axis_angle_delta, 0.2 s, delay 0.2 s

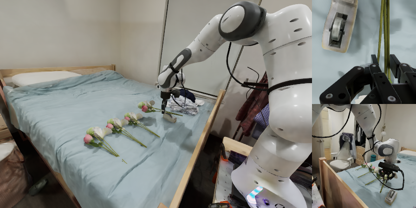R 563 -232 115, -3 2 -100, -37 93 3, 25. Camera 192 477 537, 48 -77 -42, -82 -57 10

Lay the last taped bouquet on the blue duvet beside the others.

position: 6.7 0.7 -5.8; rotation: 0.10 0.01 -1.00 24.1; gripper: 0.0
